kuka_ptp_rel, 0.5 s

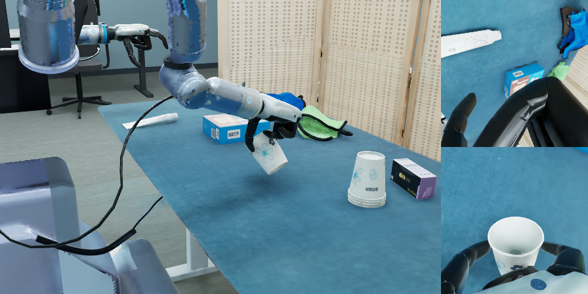R joints 40 -77 2 -93 -61 55 -15, 416 -178 89, -1 46 -89, 94 30 14, 63, tips 1 90 124, -6 141 145, -19 81 100, -37 87 96, -48 85 69. L joints -6 -64 -1 -96 87 89 5, 318 412 210, 49 -42 -76, 86 11 49, 95, tips 4 75 136, 11 156 145, 23 81 93, 34 84 74, 48 88 61. Camera -38 -1046 403, 36 88 -31, 93 -37 0

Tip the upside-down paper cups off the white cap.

R: PTP_REL {A1 2.04, A2 0.36, A3 -0.44, A4 -1.54, A5 2.34, A6 -0.04, A7 -4.52}
R: GRIP(59.4)
